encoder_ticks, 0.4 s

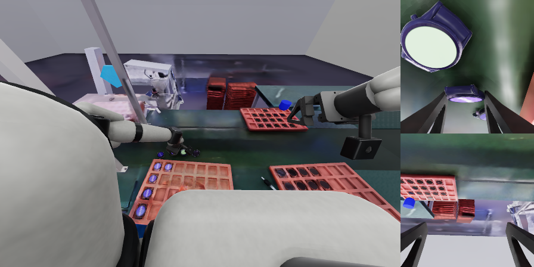R joints 59 92 127 -127 33 -67 -99, 321 -243 403, 57 0 -82, -4 100 -2, 89. L joints -58 37 -89 -85 -20 35 -56, 481 227 13, 8 29 -95, -95 31 1, 42. Torso joints 618. Base. Camera 65 60 598, 70 0 -71, 0 -100 1
2723,3099,3492,607,2419,1280,918,89,1383,2471,1034,1077,1815,2445,1416,42,618,0,0,2048

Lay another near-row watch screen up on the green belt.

2723,3099,3492,607,2419,1280,918,90,1389,2466,1034,1086,1810,2445,1419,37,618,0,0,2048
